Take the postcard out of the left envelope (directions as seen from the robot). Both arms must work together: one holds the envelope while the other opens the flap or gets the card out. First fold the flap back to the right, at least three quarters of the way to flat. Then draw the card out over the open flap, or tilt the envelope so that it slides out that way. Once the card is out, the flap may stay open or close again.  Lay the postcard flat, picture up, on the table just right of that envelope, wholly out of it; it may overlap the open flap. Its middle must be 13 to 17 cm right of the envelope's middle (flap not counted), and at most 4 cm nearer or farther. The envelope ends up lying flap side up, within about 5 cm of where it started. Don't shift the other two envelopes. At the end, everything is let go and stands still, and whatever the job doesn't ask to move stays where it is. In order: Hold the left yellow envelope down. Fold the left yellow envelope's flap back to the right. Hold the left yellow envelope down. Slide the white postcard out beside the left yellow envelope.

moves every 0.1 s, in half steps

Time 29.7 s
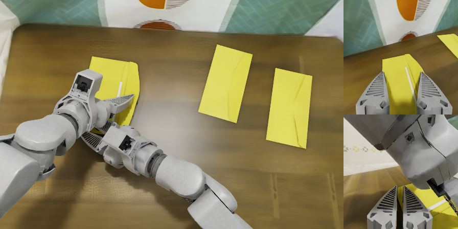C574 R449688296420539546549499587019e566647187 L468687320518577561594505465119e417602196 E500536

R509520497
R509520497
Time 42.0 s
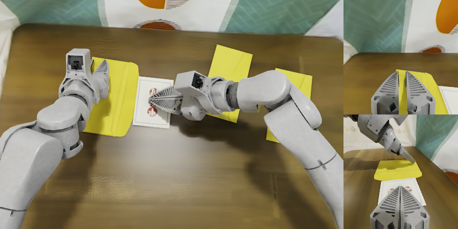C574 R495689314427566517522499597000e588635220 L458689340500569572600500500025e428612201 E500536

R518514503 L501510496
R516514502 L499510494
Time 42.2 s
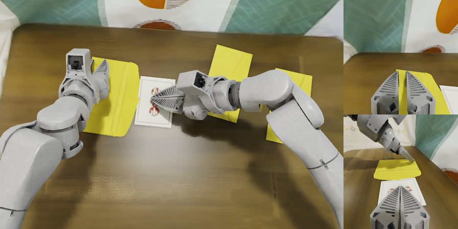C574 R497689314427566517523499597000e589635220 L458689340500569572600500500025e428612201 E500536

R516514502 L499510496
R516512502 L499510496
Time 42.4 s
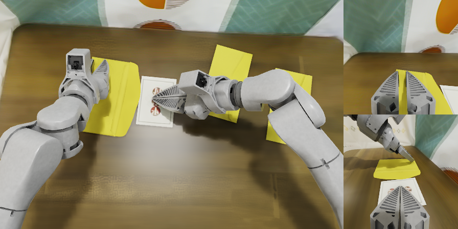C574 R498689315427566517522499597000e590634220 L458689340500569572600500500025e428612201 E500536

R510512500 L499510494
R508512499 L499510494
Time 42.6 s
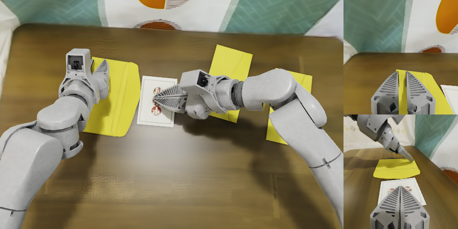C574 R498689315427566517522499597000e590634220 L458689340500569572600500500025e428612201 E500536

R506512499 L501510496
R506512499 L501510496
